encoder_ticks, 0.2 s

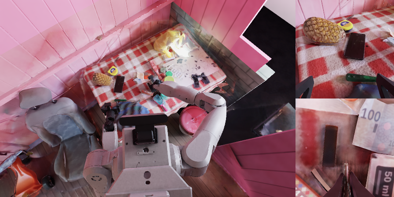R joints -60 -38 93 86 -100 -40 -35, 613 -84 15, 32 12 -94, 45 -89 4, 9. L joints -31 3 4 -125 4 25 -1, 445 264 139, 93 5 -35, 5 -100 -1, 88. Camera 4 -17 1365, 35 0 -94, -5 -100 -2
1368,1618,3108,3028,914,1591,1646,9,1697,2082,2088,622,2096,2336,2041,88

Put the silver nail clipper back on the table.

1368,1618,3108,3028,914,1591,1646,26,1697,2082,2088,622,2096,2336,2041,88
